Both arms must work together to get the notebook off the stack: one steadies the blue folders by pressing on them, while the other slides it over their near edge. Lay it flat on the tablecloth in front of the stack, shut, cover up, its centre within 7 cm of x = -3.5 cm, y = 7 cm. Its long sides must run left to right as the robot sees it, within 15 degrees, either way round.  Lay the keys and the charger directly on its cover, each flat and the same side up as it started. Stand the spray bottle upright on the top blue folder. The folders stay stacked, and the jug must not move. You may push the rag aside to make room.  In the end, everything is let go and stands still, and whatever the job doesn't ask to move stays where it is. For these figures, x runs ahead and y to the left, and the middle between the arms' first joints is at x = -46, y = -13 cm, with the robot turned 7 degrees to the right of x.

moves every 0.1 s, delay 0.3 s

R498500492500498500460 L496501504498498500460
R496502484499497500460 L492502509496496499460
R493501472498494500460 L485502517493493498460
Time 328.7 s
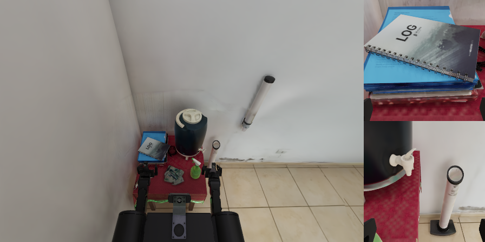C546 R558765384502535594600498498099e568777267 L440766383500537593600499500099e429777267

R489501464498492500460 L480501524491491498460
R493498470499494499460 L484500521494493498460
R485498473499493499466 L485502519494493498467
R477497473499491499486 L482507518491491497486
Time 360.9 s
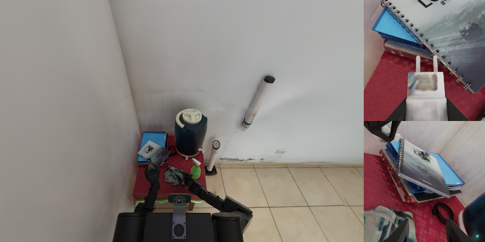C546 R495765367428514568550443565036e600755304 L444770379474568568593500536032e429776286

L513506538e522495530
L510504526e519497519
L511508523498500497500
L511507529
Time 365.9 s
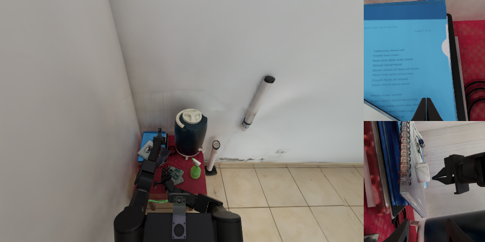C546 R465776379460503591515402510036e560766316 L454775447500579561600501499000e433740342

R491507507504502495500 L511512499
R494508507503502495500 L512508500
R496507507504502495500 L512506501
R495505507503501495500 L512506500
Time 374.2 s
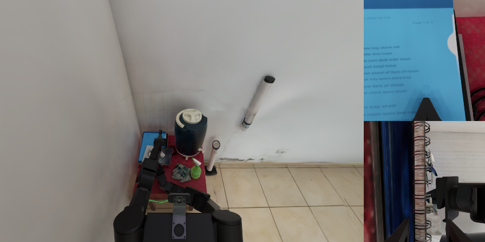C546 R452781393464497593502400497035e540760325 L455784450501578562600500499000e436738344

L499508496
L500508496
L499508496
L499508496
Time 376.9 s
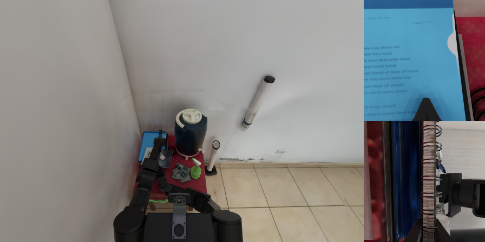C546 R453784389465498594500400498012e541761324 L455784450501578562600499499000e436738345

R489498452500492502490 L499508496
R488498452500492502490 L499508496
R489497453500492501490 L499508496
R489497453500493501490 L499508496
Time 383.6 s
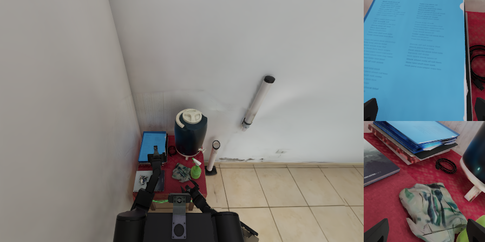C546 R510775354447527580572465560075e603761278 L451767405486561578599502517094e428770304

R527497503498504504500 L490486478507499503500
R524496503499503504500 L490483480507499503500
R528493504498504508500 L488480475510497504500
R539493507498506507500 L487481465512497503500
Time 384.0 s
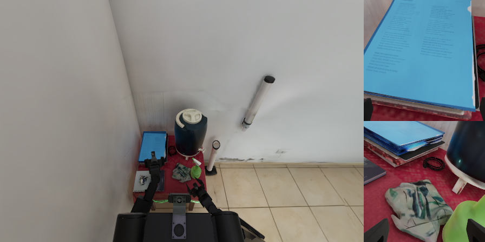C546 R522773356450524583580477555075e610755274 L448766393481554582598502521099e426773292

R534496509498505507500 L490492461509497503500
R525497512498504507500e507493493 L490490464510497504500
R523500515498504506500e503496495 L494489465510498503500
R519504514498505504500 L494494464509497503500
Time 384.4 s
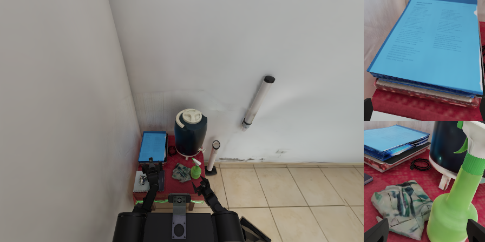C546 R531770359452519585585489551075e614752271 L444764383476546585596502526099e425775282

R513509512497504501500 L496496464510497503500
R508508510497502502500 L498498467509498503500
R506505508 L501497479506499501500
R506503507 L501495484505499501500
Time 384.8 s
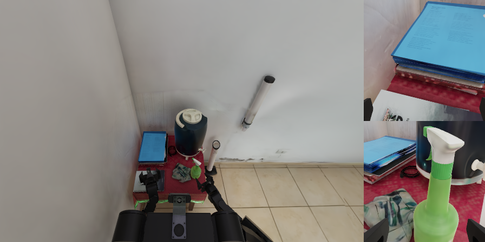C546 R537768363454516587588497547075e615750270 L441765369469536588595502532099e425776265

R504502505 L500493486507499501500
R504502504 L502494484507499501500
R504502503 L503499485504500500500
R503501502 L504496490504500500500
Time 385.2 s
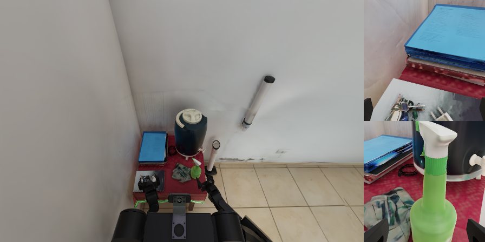C546 R538769365455517588589500546075e615751270 L440767359465529589593502536099e425775253

R502501501 L503493495504500500500
R502500501 L503493496504500499500
L502492497504500500500
L503494495503500500500
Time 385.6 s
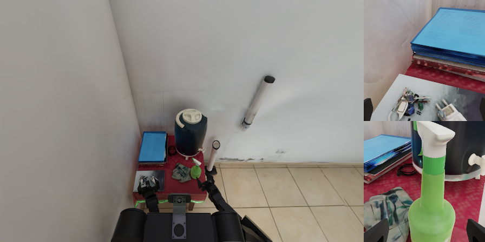C546 R538769365455517588589500546075e615751270 L440769353463525590593502537099e425773246

L503494495504500500500
L503494495504500499500
L503494498
L503493500
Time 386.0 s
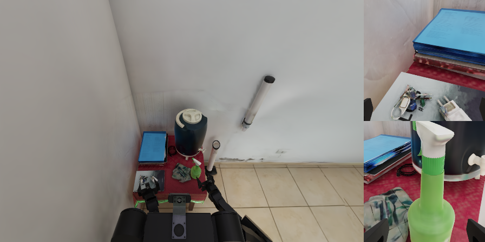C546 R539769366455517588589500546075e615751270 L440770351462523590592502538099e426773244

L503491502
L502491502
L502491502
L502491503
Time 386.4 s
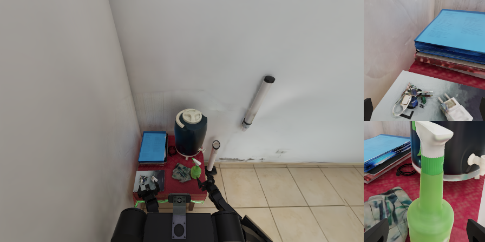C546 R539769366455517588589500546075e615750271 L440770349462523590592501539099e426772242

L502492503
L501495502e503501500
L500497501
L499498501
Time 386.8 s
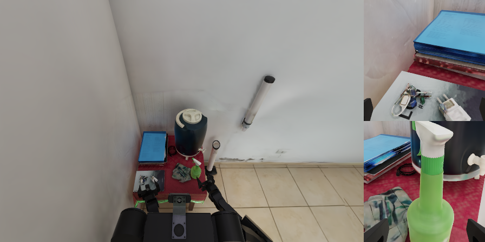C546 R539769366455517588589500546075e615750271 L441769349463522590592500538099e426772242

L498498501
L498499500
hold
hold
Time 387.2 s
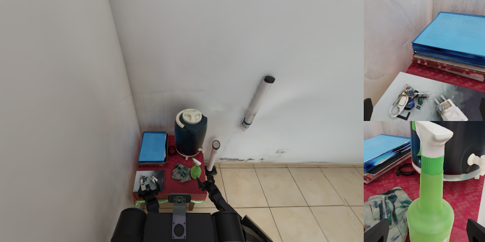C546 R539769366455517588589500546075e615750271 L442769349463522590593499538099e427772242

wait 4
R497502507
R495503514
R490506525
R484509529
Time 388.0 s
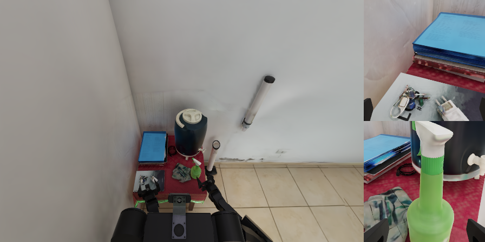C546 R539769366455517588589500546075e615751271 L441768350463521590592499538099e427772242

R483511528
R485511525
R487511519
R487509515
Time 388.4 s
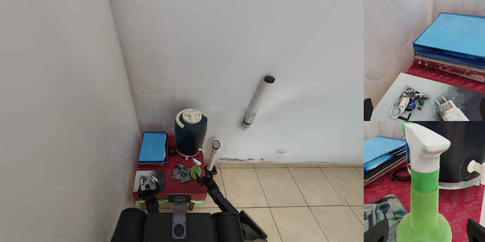C546 R536770376455516588589499545075e611754278 L441768350463521590592499538099e427772242

R490507507
R493505501
R493504497500500501460
R493504497500499501460
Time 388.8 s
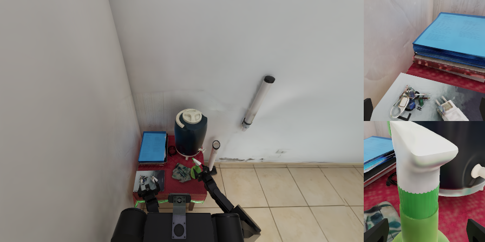C546 R534772384456516588589499545075e607757285 L441768350463521590592499538099e427772242

R492505497499499501460
R495506497498500500460
R496505497499500500468
R495504497499499500469
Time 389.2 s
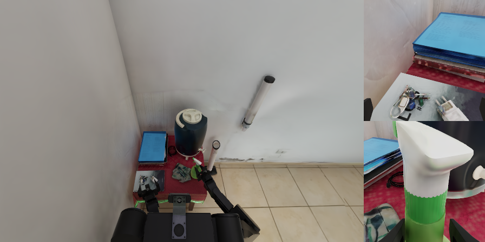C546 R533771384455516588589499545033e606757285 L441768350463521590592499538099e427772242

R496504497499499500469
R497503498
R496496498
R496488498
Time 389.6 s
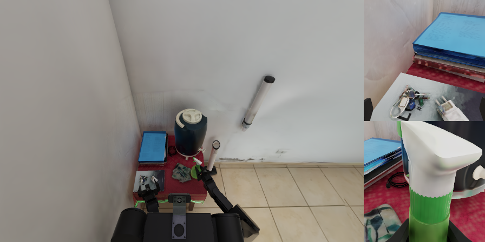C546 R533771384456516588589500545032e606757285 L441768350463521590592499538099e427772242

R488474501500497501490
R481463505501496501490
R471461511504495502490e487505521
R462459515506493503490e480508525
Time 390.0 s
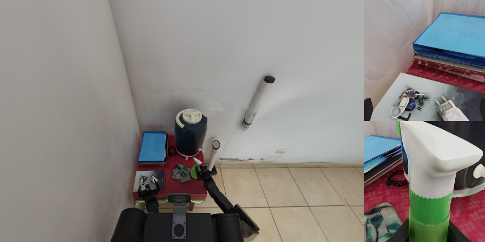C546 R532771384456519588590500544032e605758287 L441768350463521590592499538099e427772242

R461465515505493503490
R466470517505495502490
R469475518504495501490
R468478518504495501490
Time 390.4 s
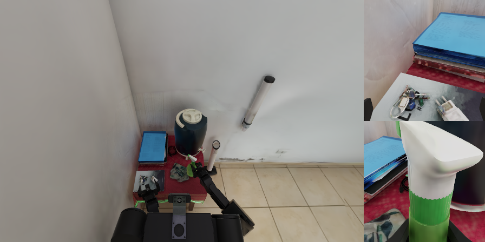C546 R521764387450522584586501551032e600759293 L441768350463521590592499538099e427772242

R469478518503495501490
R468478518503495500490
R468476518504495501490
R468477518504495501490
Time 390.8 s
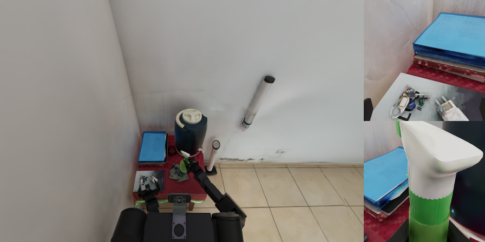C546 R507758392443520580582501557032e592761304 L441768350463521590592499538099e427772242

R469478518503495501490
R469479518502495501490
R468479519502495501490
R466480518502495502490
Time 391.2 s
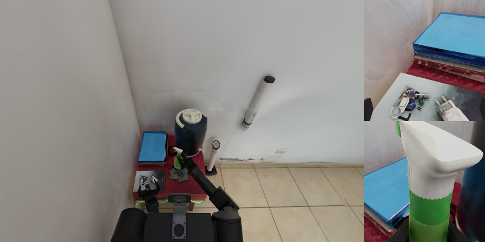C546 R494754398437519576577500564032e583760314 L441768350463521590592499538099e427772242

R467482518502496502490e472493523
R467484518502496502490e472492522
R467486519502496501490
R469485520503496501490
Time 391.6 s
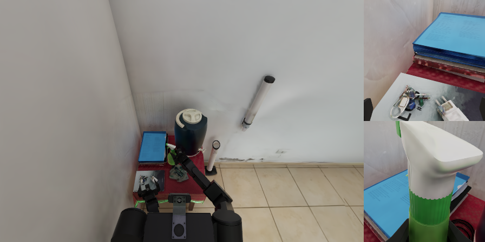C546 R481750403432519571572500569032e574757324 L441768350463521590592499538099e427772242

R468487520503496501490
R467490519502496501490
R468492518501496501490
R481491513
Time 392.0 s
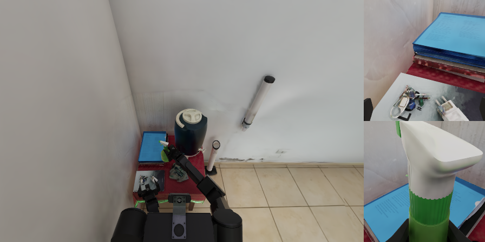C546 R467748409427519566567500574032e563754331 L441768350463521590592499538099e427772242

R485491512501498501490
R486493512
R483489512502498502490
R484488508502498502490
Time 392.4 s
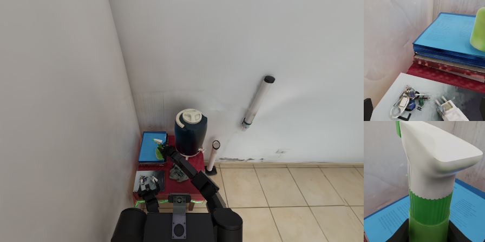C546 R456749413424519562563500577032e554749338 L441768350463521590592499538099e427772242

R489489508
R493487507
R496490505502499502490
R498492504502499502490e501491507
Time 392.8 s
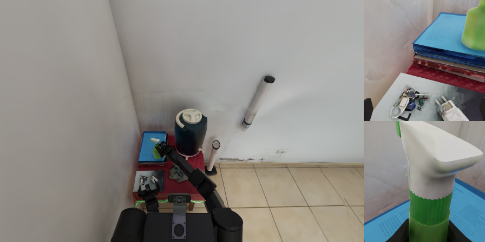C546 R450750416423520560561500579032e550746340 L441768350463521590592499538099e427772242

R498494505e501491507
R498496504
R501497506
R501497504
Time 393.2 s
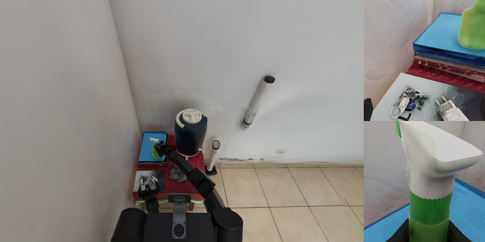C546 R448751416422519559560500580032e548745341 L441768350463521590592499538099e427772242

R501497503
R502497503
R502497503
R502497503
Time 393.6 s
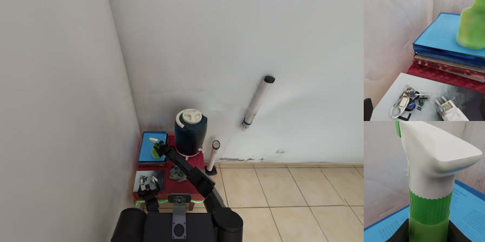C546 R447751417422518559560500580032e547743342 L441768350463521590592499538099e427772242

R502497503
R502497503
R502497502
R501497502
R501497501
R501497501
R501498501
R501497500
R500498500
R500497500
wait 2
R500501500
R500503501
R500503500500499500540
R500503500500500500540
R501502501500500500540
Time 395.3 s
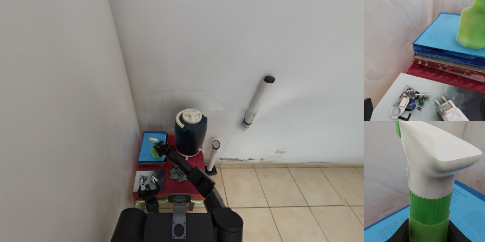C546 R447751417421517559560500580032e547743343 L441768350463521590592499538099e427772242

R500505499499500499519
R501505500
R500505499
R501504499
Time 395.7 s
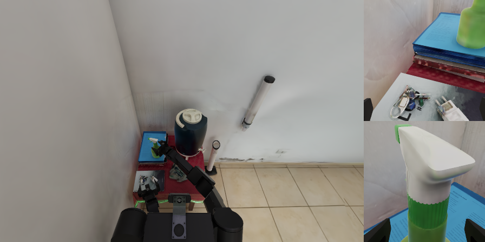C546 R447750418421516559560499580073e547743343 L441768350463521590592499538099e427772242

R501504499
R505502495500500500526
R510499491500500500526
R522495484500500500516
R527490476
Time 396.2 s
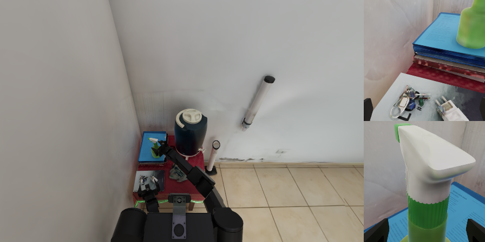C546 R447750418421517559560499580079e548743342 L441768350463521590592499538099e427772242

R518489482
R516483482501499503500
R518481479
R524480476501499503500
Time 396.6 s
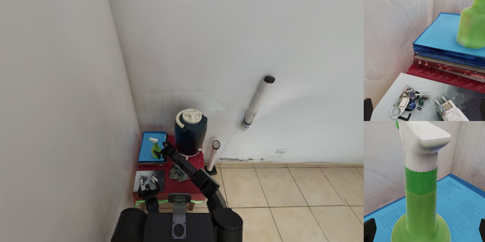C546 R456751413422520560561498579099e556747339 L441768350463521590592499538099e427772242

R518489485
R516484484
R519478479
R521478479
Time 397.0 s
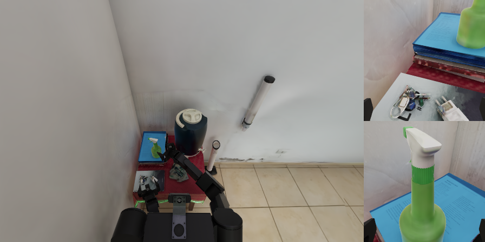C546 R464746407422519560561499579099e565749335 L441768350463521590592499538099e427772242

R518484485
R507490489
R501494492
R501497496
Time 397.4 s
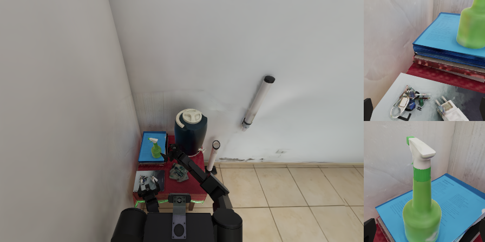C546 R470741402422519560561499579099e570750333 L441768350463521590592499538099e427772242

R501499496
R501499496
R501498496
R501499498
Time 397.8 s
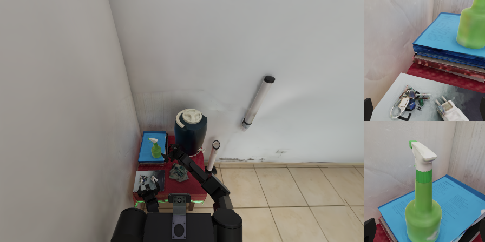C546 R471739401422518560560499580099e572751332 L441768350463521590592499538099e427772242

hold
hold
hold
hold
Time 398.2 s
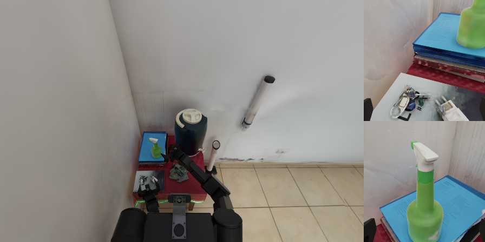C546 R471739400421517559560499580099e572751331 L441768350463521590592499538099e427772242

hold
hold
hold
hold
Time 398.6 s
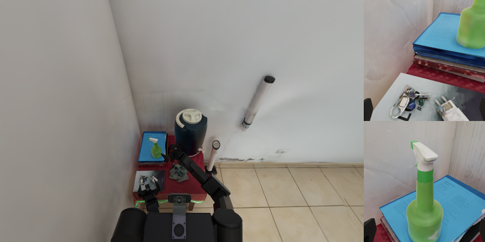C546 R471739400422517559560500580099e572751331 L441768350463521590592499538099e427772242

hold
hold
hold
hold
